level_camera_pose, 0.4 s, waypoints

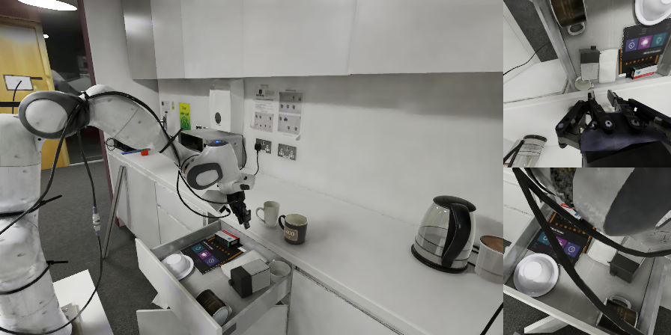R -18 491 829, 25 96 15, -54 1 84, 37. Camera 578, 1 30 95, 100 -2 0
R496623457525596515446501584037

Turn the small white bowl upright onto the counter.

R461641478521597515440501580036
